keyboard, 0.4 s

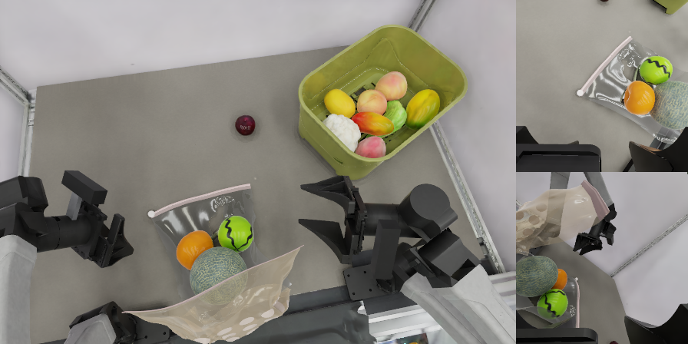R 93 598 181, -100 5 5, 0 -72 69, 70. L -290 701 127, 49 82 30, 80 -29 -52, 74. Camera 826, 1 92 38, 100 -1 0

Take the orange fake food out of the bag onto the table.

R> d3 f6 w3 k15 e9 L> d31 f5 s15 i10 e12 l1 x1
